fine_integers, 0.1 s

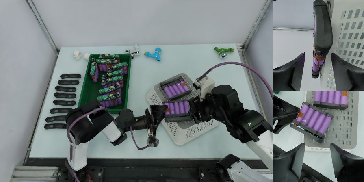R 203 -180 236, 67 41 -62, 52 -85 0, 50. L 246 -68 125, 16 -99 -2, -8 1 -100, 52. Camera -177 4 963, 54 6 -84, 2 -100 -6
20328,-18012,23614,-25327,-7142,-12247,5021,24643,-6836,12479,-2684,21905,-21561,5204

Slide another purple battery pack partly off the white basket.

20326,-18013,23612,-25342,-7146,-12224,5026,25019,-7449,12168,-2337,21972,-21540,5178
